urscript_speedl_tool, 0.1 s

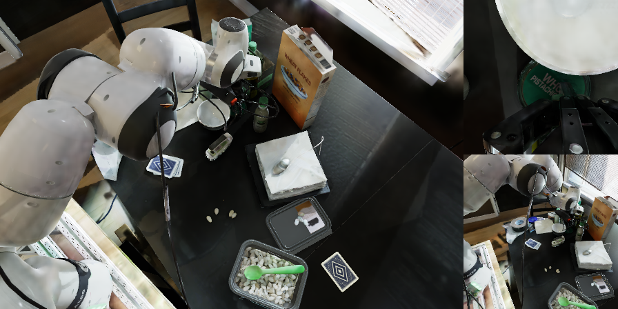R -3 881 637, 0 100 0, -76 0 65, 0. Camera 901, -1 90 44, 100 1 0

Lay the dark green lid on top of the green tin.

speedl(in_tool([-0.039, -0.020, -0.002, 0.00, -0.32, -0.22]), a=5)
rq_move(139)
